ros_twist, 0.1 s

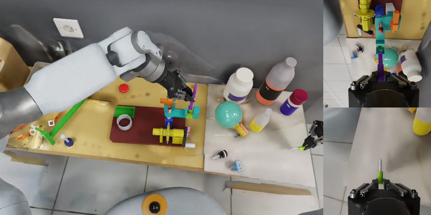R 266 -611 55, -21 30 -93, 95 -16 -26, 12. L 459 -194 271, -18 -61 -77, 95 -30 2, 16. Camera 84 -4 991, 45 -10 -89, -23 -97 0

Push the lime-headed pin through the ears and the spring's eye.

right_twist: {linear: {x: 0.024, y: 0.063, z: 0.035}, angular: {x: 0.04, y: 0.16, z: -0.04}}
right_gripper: {position: 0.000}
left_twist: {linear: {x: 0.000, y: 0.000, z: 0.000}, angular: {x: 0.00, y: 0.00, z: 0.00}}
left_gripper: {position: 0.000}
